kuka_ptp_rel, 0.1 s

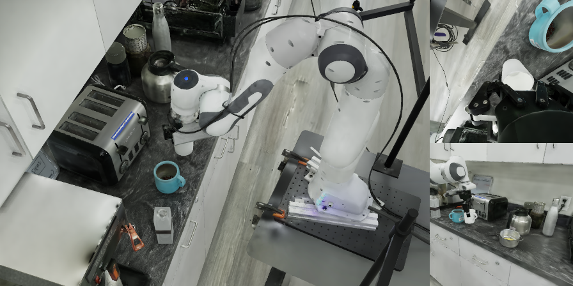R joints -8 3 23 -137 -18 145 73, 513 113 99, 15 -12 -98, 72 70 2, 72. Camera -20 952 1315, 27 -56 -78, -90 -44 0

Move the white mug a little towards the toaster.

PTP_REL {A1 0.08, A2 0.91, A3 -0.19, A4 -0.04, A5 -0.85, A6 0.67, A7 0.50}
GRIP(31.8)
